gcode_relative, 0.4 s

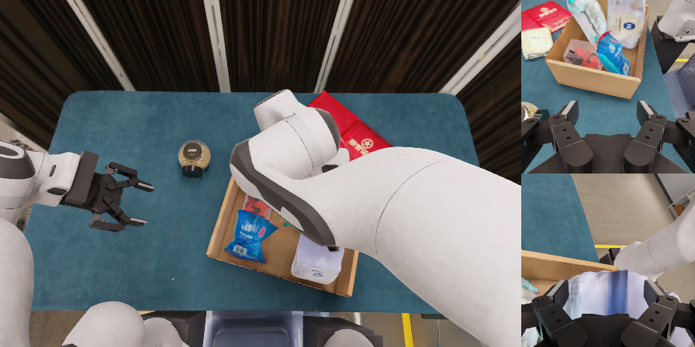R 281 -175 218, -62 -49 -62, -78 27 56, 84. L 316 251 241, -2 -71 -70, -100 -1 5, 68. Camera 161 -11 872, 36 1 -93, 6 -100 1

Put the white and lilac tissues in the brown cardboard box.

T1 G91 G1 X26.4 Y-3.6 Z44.1
T2 G91 G1 X0.0 Y0.0 Z0.0 A0.0 B0.0 C0.0 S67.8
